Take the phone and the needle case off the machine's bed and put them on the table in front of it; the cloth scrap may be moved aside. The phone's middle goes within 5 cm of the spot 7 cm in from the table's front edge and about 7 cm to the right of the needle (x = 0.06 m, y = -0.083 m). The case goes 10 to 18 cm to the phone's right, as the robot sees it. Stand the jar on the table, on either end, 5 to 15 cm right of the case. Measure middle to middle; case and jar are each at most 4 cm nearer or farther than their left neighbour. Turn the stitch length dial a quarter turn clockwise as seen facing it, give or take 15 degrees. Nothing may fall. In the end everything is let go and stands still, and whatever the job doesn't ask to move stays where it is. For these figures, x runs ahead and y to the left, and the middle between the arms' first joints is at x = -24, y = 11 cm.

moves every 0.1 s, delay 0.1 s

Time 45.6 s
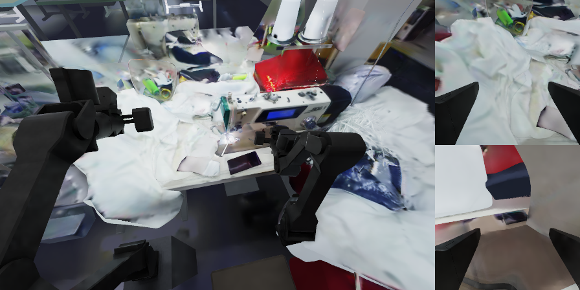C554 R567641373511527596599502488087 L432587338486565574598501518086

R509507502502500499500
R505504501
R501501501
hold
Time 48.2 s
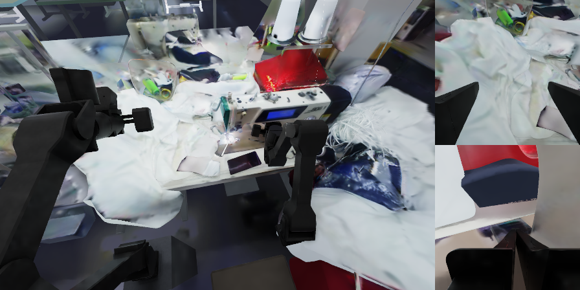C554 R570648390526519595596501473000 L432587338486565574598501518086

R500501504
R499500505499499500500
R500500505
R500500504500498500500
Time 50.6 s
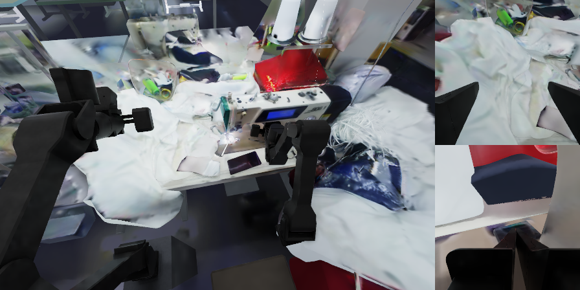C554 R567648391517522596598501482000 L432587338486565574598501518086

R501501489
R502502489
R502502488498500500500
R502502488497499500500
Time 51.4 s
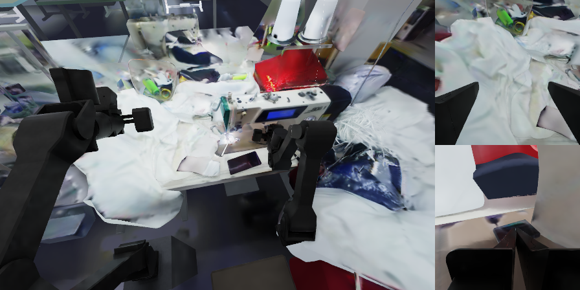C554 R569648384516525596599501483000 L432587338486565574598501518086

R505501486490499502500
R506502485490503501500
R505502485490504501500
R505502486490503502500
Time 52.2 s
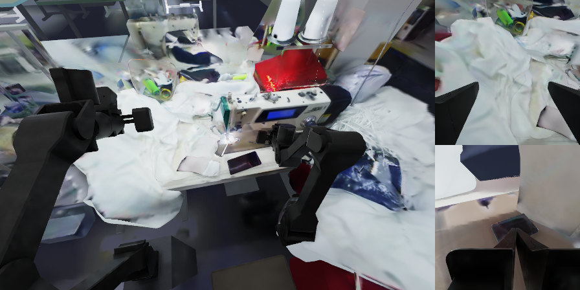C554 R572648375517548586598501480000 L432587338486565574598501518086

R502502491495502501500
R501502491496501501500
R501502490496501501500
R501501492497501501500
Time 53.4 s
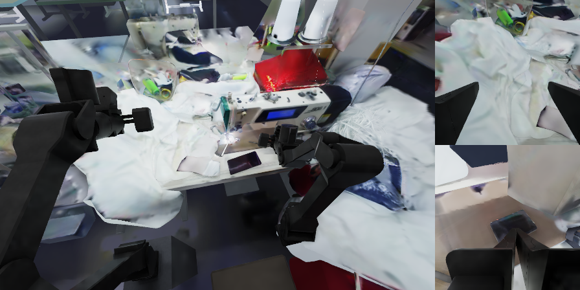C554 R574648368520555582597500476009 L432587338486565574598501518086

R502491506508492498540
R500495503503497499540
R500499501500500500538
R500498501501500500526
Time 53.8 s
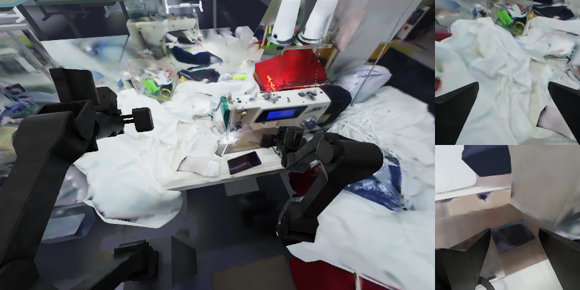C554 R574646369514549586599500484082 L432587338486565574598501518086

R500497502
R500497502
hold
hold
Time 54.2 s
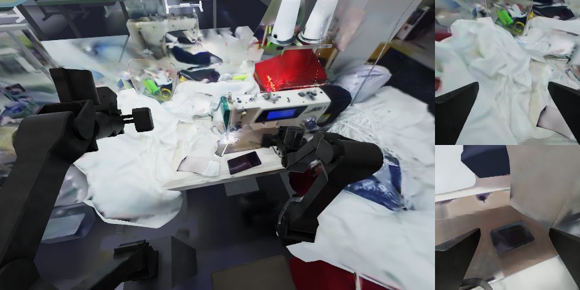C554 R574646369514548587599501484086 L432587338486565574598501518086

hold
R500500502499497500495
R500502503497494500495
R500504503496493500492
R499503502496493499494
R500503502497493500500
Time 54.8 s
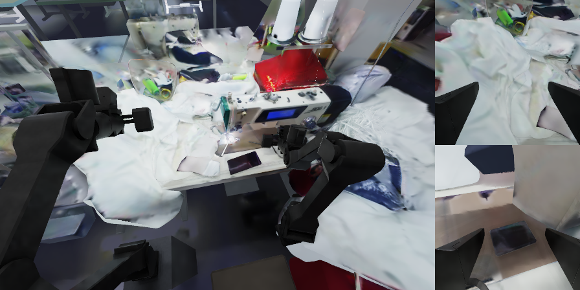C554 R574646370507552585600500492072 L432587338486565574598501518086

R500504503497493500500
R500504503497493500500
R499504503497493500500
R500504503498496500500
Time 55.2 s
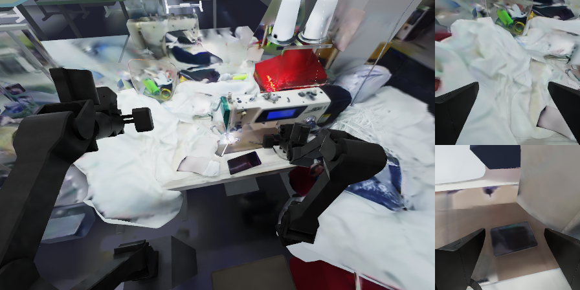C554 R575648371498555583600501502074 L432587338486565574598501518086

R500503503
R500504503
R500503502
R500503502
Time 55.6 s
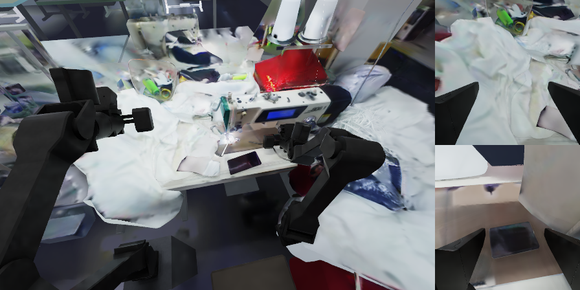C554 R575649372497556583600500503074 L432587338486565574598501518086

R499503503
R500504503499500500500
R500503502
R500501501499500500495
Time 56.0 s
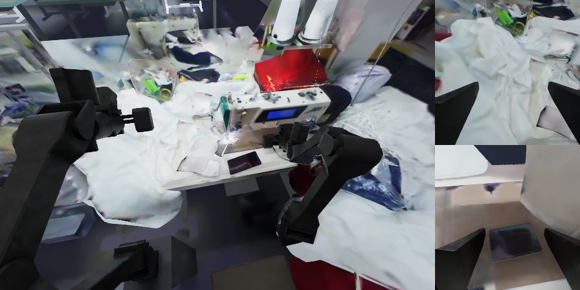C554 R574650373497556583600500503074 L432587338486565574598501518086

R500501500499500500495
R501500500500500500490
R499501499500500500490
R500501499500500500490
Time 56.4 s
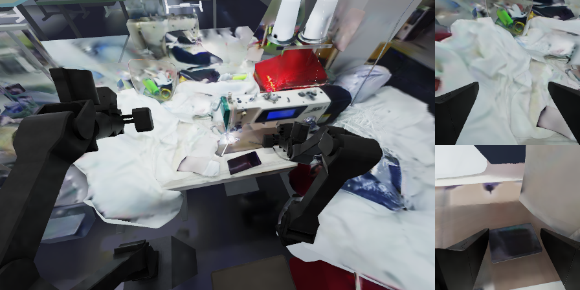C554 R575650373497556583600500503059 L432587338486565574598501518086

R500500500500500500490
R500500500500500500495
R499501500500500500490
R500500500500500500495
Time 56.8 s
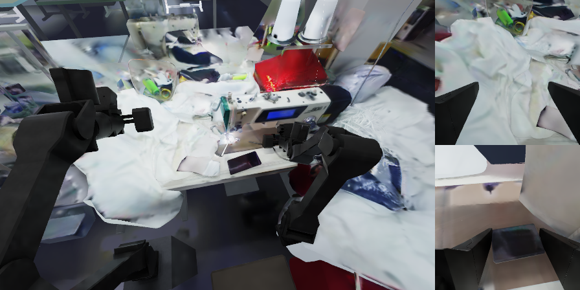C554 R574650373497556583600500503056 L432587338486565574598501518086

R500500500500500500495
R500500500500500500495
R500500500500500500505
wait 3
R500496496
R500491492502500500500
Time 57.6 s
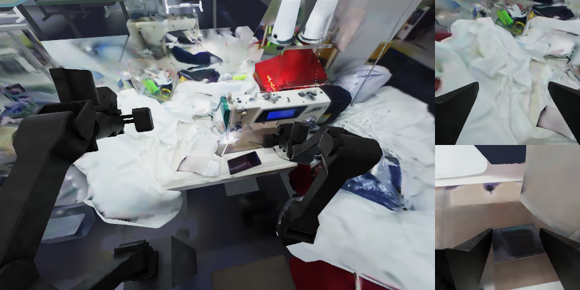C554 R574650373497556583600500503056 L432587338486565574598501518086

R500485484
R501480479503500500500
R501486487
R500496495
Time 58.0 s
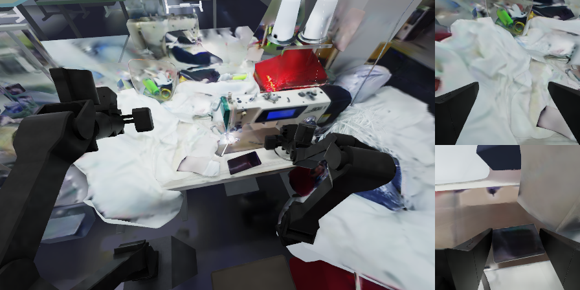C554 R575644367497554584600501503056 L432587338486565574598501518086

hold
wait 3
R496499495499500500500
R488498481497499501500
R478498465495499501500
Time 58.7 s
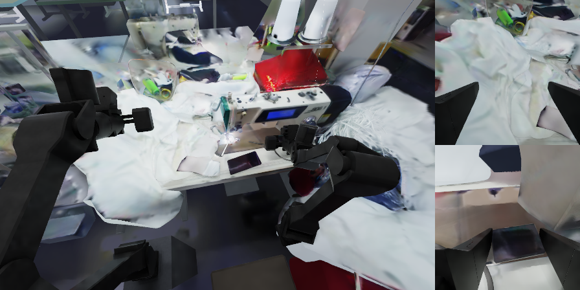C554 R573643364497555584600500504056 L432587338486565574598501518086

R474500453494499500500
R475506449494498500500
R481509455495499499500
R488508471496499500500
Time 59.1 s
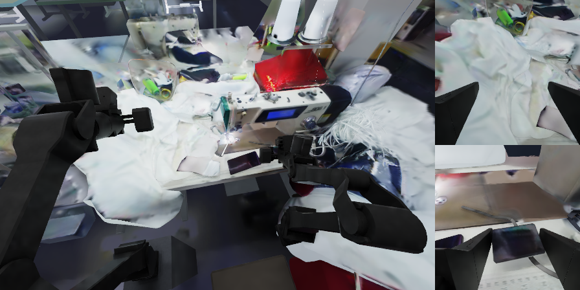C554 R564643347495560580600501506056 L432587338486565574598501518086

R495504487
R499500497
hold
hold
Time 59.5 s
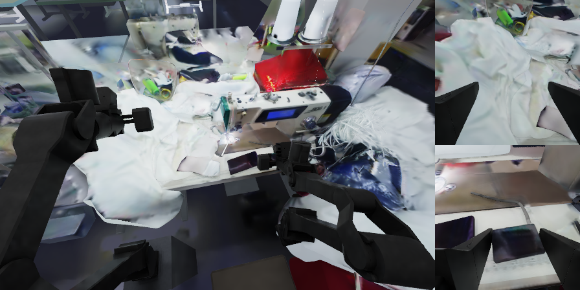C554 R562644342495562578600501506056 L432587338486565574598501518086

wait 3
R500502501
R500504501
R500505500
R500505499
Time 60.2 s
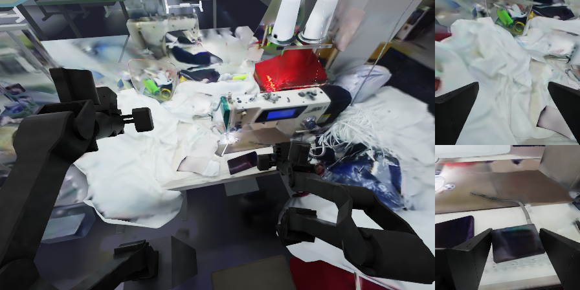C554 R562645342495562578600501506056 L432587338486565574598501518086

R500505499
R500505500
R500505500
R501505500
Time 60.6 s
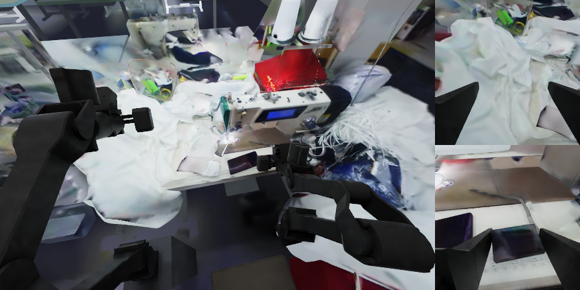C554 R562647342495562578600501506056 L432587338486565574598501518086

R500505499
R500505500
R500506499
R500505500
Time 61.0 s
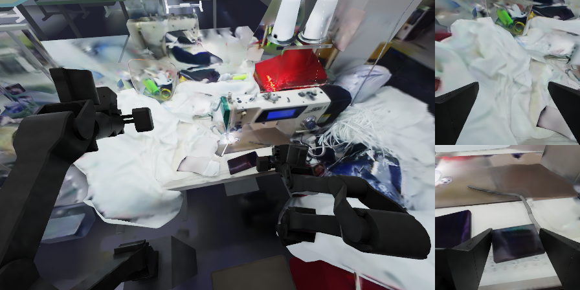C554 R562649342495562578600501506056 L432587338486565574598501518086

R500503500
hold
hold
hold
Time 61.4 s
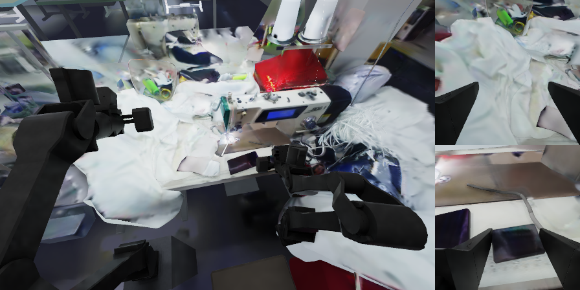C554 R562650342495562578600501506056 L432587338486565574598501518086

R500500499500500500514
R500500499500500500512
R501500500500500500507
hold
hold
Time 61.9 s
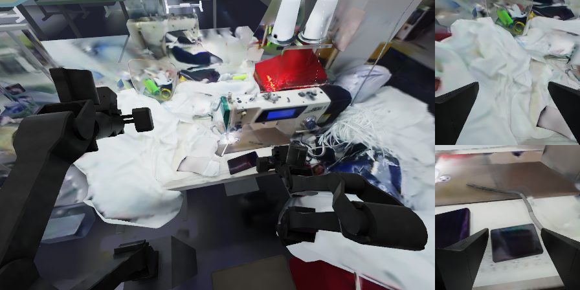C554 R562650342495562578600501506066 L432587338486565574598501518086

hold
hold
R500492500
R499484500
R506478501501506498495
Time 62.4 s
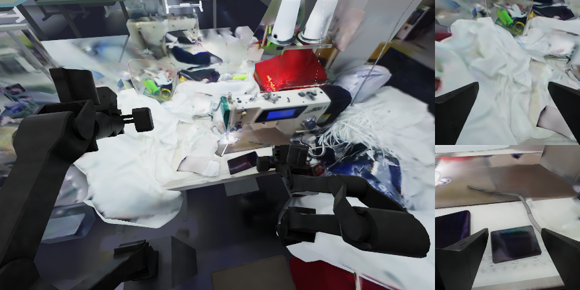C554 R562647342495562578600501506066 L432587338486565574598501518086

R512475501501512496495
R515473502502516495491
R514472503503515496500
R515473502504515496500
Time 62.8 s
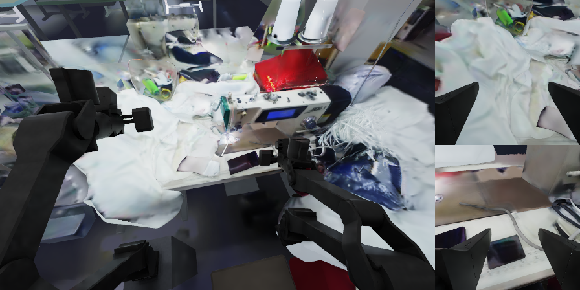C554 R566638343510561579599495491056 L432587338486565574598501518086

R516472502504516496500
R509484501502510498500
R504495500501503499500
R500501500
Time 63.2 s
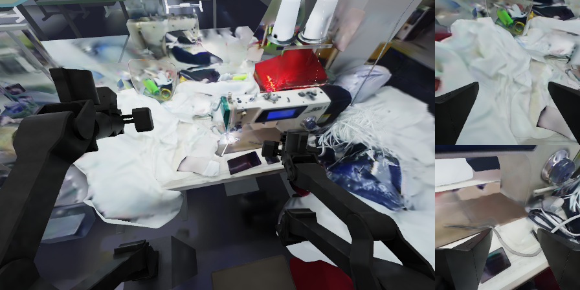C554 R570630344525557578596492474056 L432587338486565574598501518086

hold
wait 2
R501500501
R502498505501499498500
R504497510503498497500
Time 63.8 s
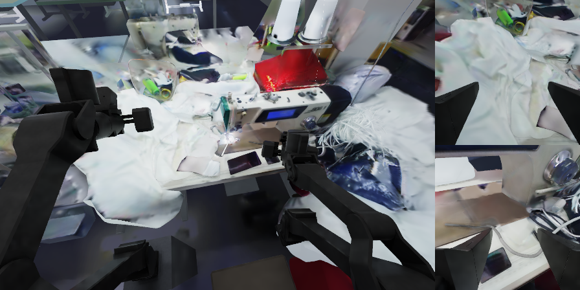C554 R570630344525556579596492475056 L432587338486565574598501518086

R507496515504496495500
R511496518504495493500
R514495520505494491500
R517494522507493488500
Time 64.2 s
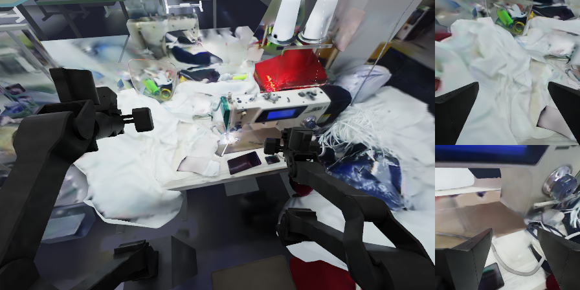C554 R574629351525549584597484480056 L432587338486565574598501518086

R520493522508493486500
R522493520507494485500
R524493517507494483500
R526493514507495482500
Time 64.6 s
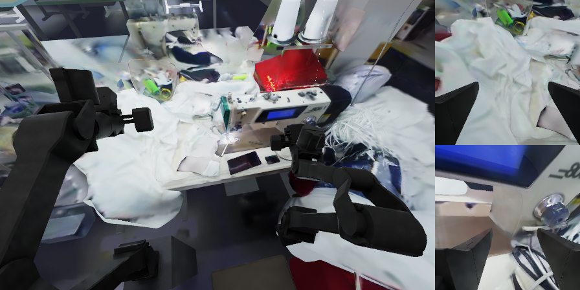C554 R583627359526535590593467486056 L432587338486565574598501518086

R526494511508495481500
R524494508507496481500
R523495504506497481500
R521495502505498482500
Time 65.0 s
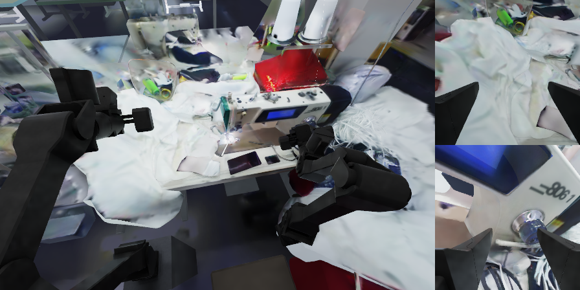C554 R592625363527520594584448487056 L432587338486565574598501518086

R519495500504499484500
R514497498503499487500
R510499498502499490500
R506500499502499494500
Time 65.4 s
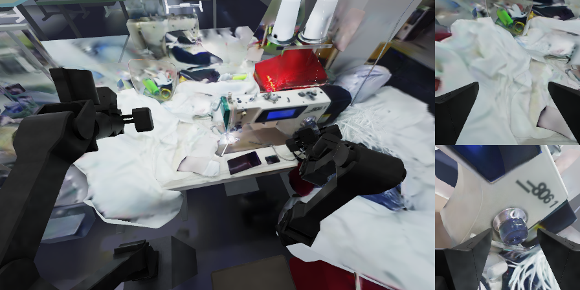C554 R599624363528508596571431485056 L432587338486565574598501518086

R502500499
hold
hold
hold
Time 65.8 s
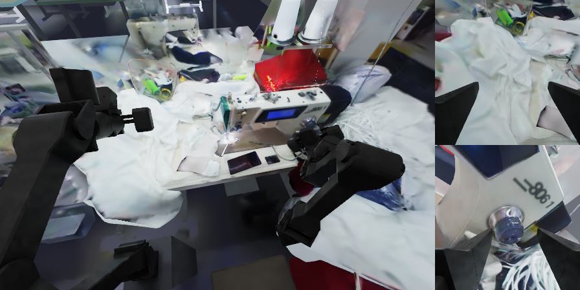C554 R600624362528507596570430485056 L432587338486565574598501518086

hold
R502502505
R503503511
R503505514
R503503510
R505504509
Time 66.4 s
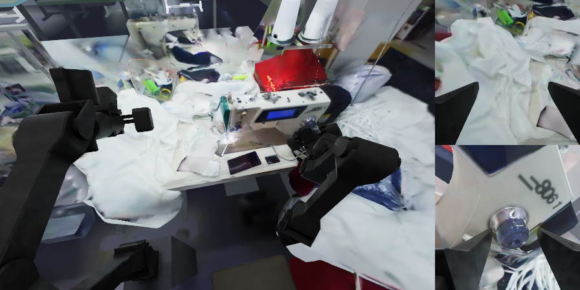C554 R601625366527507596570430486056 L432587338486565574598501518086

R507505510
R505503507500500500495
R501500502500500499495
R500500500500500499492
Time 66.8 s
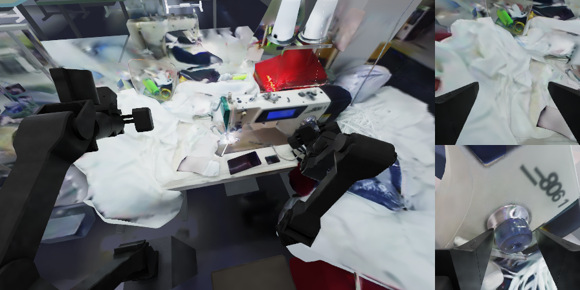C554 R602627369527507596570430486050 L432587338486565574598501518086

R501500500500501500492
R500501500500500500492
R500500500500500500492
R501500500500501500495
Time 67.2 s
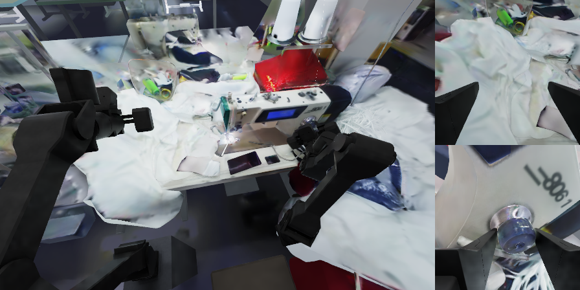C554 R602627369526508596570430486044 L432587338486565574598501518086

R501500500500501500492
R500499500500500500495
R500500500500500500495
R501499500501499508506
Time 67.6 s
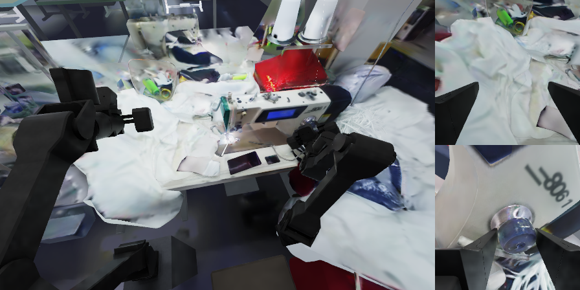C554 R602627369526508596570430486043 L432587338486565574598501518086

R501500500502497515500
R501499500503497519500
R501499500503498520500
R501500500503498520500
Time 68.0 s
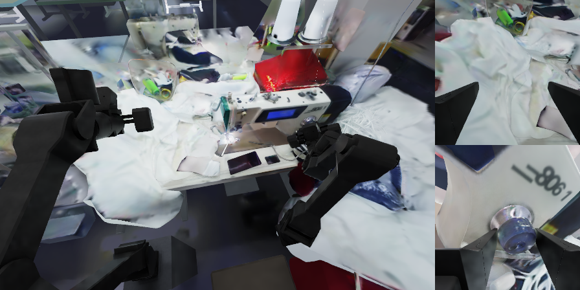C554 R602627369521510597584448487043 L432587338486565574598501518086

R501500500502498520500
R501499500502499519500
R501499500502500519500
R501500500502500520500
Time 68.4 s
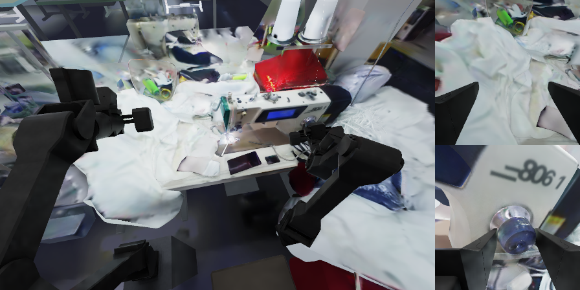C554 R602626369517513598595473487043 L432587338486565574598501518086

R501500500502501520500
R501500500502501520500
R502500500501502520500
R502500500501502520500
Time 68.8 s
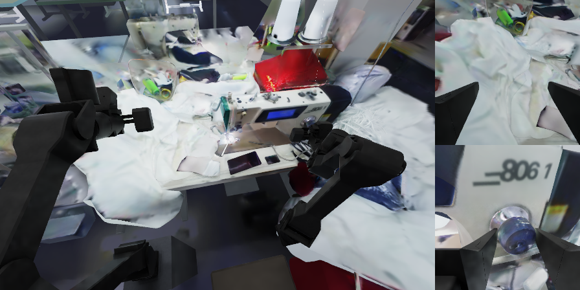C554 R603626369514515598599501486043 L432587338486565574598501518086

R502500500501503520500
R502500500502503519500
R502501500502503519500
R502500500502503520500
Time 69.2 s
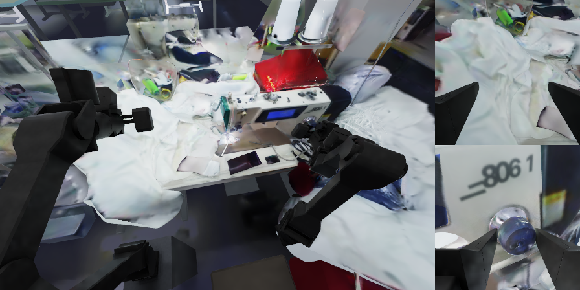C554 R603625369514517598595524483043 L432587338486565574598501518086

R502501500501503520500
R501502500501504520500
R502501500502504520500
R502501500501503516500
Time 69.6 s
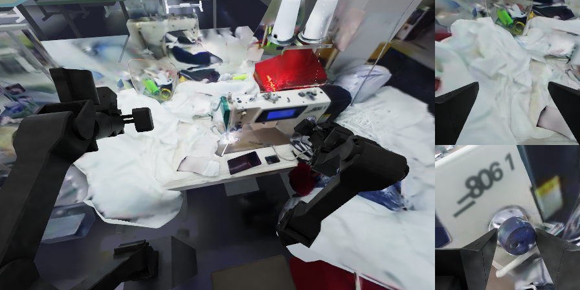C554 R604625369513519597582553479043 L432587338486565574598501518086

R502502500500502513500
R501501500500501506514
R501501500500501502511
R501501500500501500505
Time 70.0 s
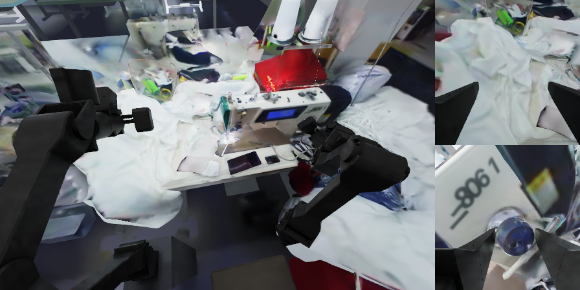C554 R605625369515520597575562476053 L432587338486565574598501518086

hold
R498502500
R498502500
hold
R502498496500501500500
R504495492499502500500
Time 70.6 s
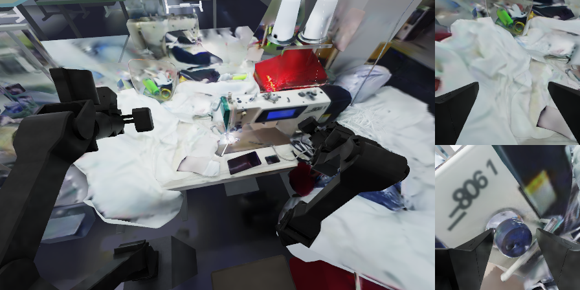C554 R605625368515520597575561476053 L432587338486565574598501518086

R501489484500503500500
R497484477500503500500
R494483474500503500500
R495483474500503500500
